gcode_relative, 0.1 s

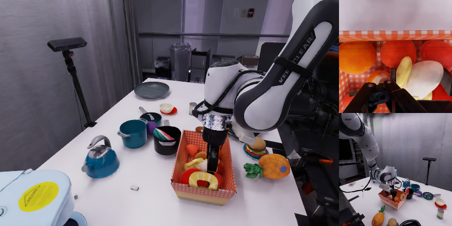R 523 62 60, -1 5 -100, -12 99 6, 64. Camera 518 512 525, 27 -81 -51, -95 -32 0

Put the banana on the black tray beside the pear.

G91 G1 X-0.6 Y0.1 Z0.2 A0.0 B0.0 C0.0 S23.5
